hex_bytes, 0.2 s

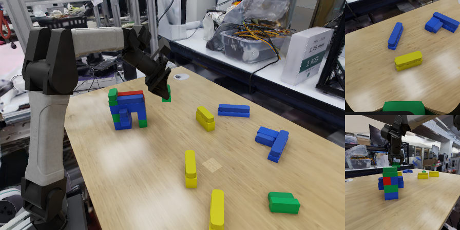R -45 366 699, 73 68 10, 11 3 -99, 59. Camera 514, -3 55 83, 100 5 0

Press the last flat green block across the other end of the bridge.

7C379371980D8317F9C30
